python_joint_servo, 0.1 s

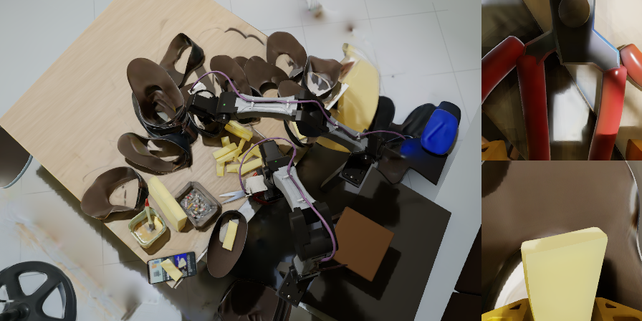R joints 21 144 128 -48 22 35, 569 -85 53, 51 -22 -83, -35 -94 3, 29. L joints -42 104 63 -49 -8 -91, 242 41 15, 9 11 -99, 75 -66 0, 62. Camera 199 292 1251, 13 -22 -97, -86 -51 0
right.servo_j([0.363, 2.520, 2.233, -0.837, 0.392, 0.617])
right.gripper.move(0.029)
left.servo_j([-0.734, 1.814, 1.094, -0.854, -0.137, -1.590])
left.gripper.move(0.062)

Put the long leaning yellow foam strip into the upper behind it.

right.servo_j([0.353, 2.534, 2.263, -0.811, 0.370, 0.605])
right.gripper.move(0.023)
left.servo_j([-0.727, 1.816, 1.091, -0.838, -0.137, -1.591])
left.gripper.move(0.063)
